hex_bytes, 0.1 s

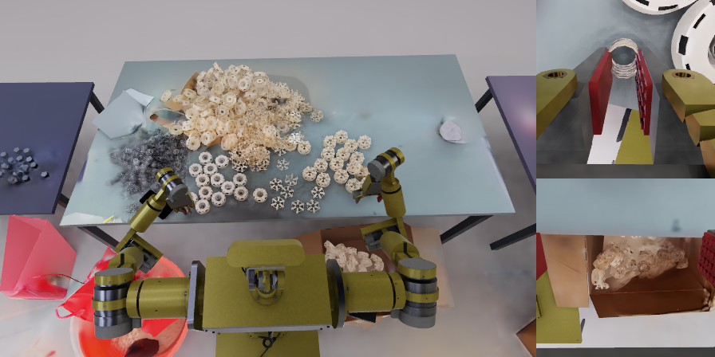R 424 1243 540, 1 100 -2, 100 -1 5, 83. L -354 1336 529, 0 100 1, 96 -1 29, 15. Camera 1367, 0 89 46, 100 0 0

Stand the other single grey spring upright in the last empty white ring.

800800800800800800000800800800800800800CA9
